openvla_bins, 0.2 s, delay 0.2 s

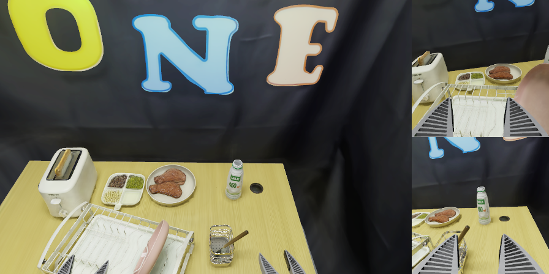R 190 335 764, -21 -36 91, 97 -1 22, 67. L -312 338 733, 6 -34 94, 99 15 -1, 83. Camera 963, 3 -75 -66

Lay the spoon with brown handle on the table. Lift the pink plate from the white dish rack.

122 131 146 131 88 122 118 145 142 125 130 148 158 181
